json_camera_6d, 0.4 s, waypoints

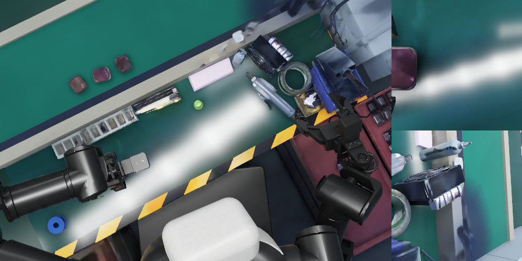R 326 -90 1220, -30 -72 62, 93 -37 2, 92. L -245 127 1386, 4 3 100, 32 95 -5, 63. Camera 1422, 0 -5 -100
{"right": {"position": [0.326, -0.090, 1.220], "rotation": [-0.220, -0.582, -0.783, 0.928, -0.372, 0.016], "gripper": 0.092}, "left": {"position": [-0.245, 0.127, 1.386], "rotation": [0.946, -0.323, -0.032, 0.322, 0.946, -0.046], "gripper": 0.063}}

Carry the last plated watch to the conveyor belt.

{"right": {"position": [0.326, -0.090, 1.220], "rotation": [-0.220, -0.582, -0.783, 0.928, -0.372, 0.016], "gripper": 0.092}, "left": {"position": [-0.244, 0.129, 1.406], "rotation": [0.946, -0.322, -0.032, 0.320, 0.946, -0.050], "gripper": 0.064}}
